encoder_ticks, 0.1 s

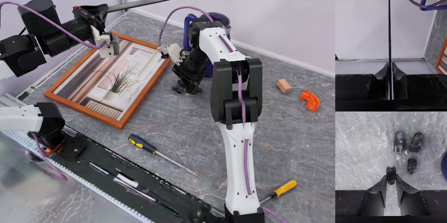R joints 38 136 124 -66 -15 -51, 377 14 61, -1 34 -94, 100 1 -1, 19. L joints -27 33 38 -5 -10 90, 274 241 343, 96 -29 -1, -1 0 -100, 5. Camera -205 -227 716, 54 31 -78, 50 -87 0
2475,3601,3456,1303,1872,1469,19,1743,2428,2483,1991,1931,3073,5

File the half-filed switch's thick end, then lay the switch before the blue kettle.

2472,3611,3432,1333,1875,1469,0,1743,2428,2483,1991,1931,3073,0
